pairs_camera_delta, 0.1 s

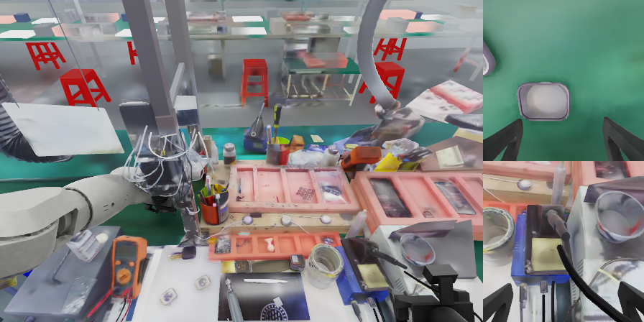R 380 289 528, 9 -7 99, 99 -10 -10, 89. L -296 197 936, 1 70 71, 99 11 -12, 69. Base. Camera 789, 0 -74 -67

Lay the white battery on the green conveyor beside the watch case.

R: position x=+0 y=+0 z=+0 rotation rx=+0.0 ry=+0.1 rz=+0.1 | L: position x=-9 y=-28 z=-24 rotation rx=+4.8 ry=+0.0 rz=-0.1 grip=-1 | base forward=+0 left=+0 turn_left=+0.0
